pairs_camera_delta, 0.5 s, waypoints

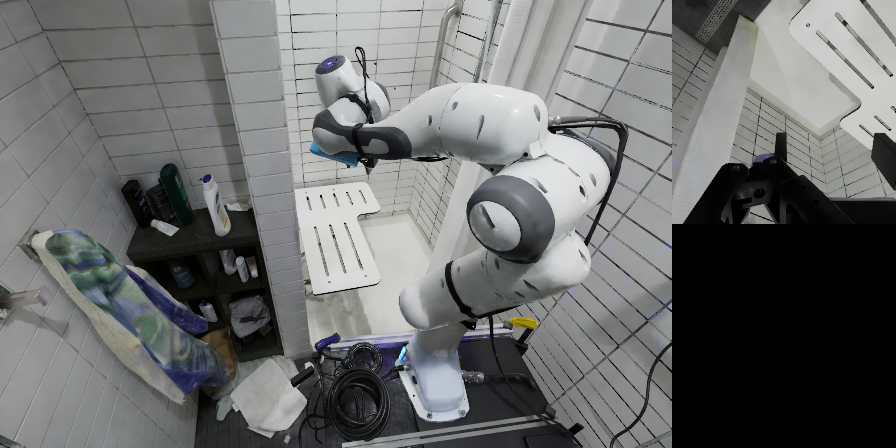R 70 -169 954, 24 49 84, -82 -36 44, 66. Camera 906, 0 -76 -65

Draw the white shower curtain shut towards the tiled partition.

position x=+67 y=-18 z=+17 rotation rx=+3.0 ry=+6.7 rz=+2.5 grip=+1
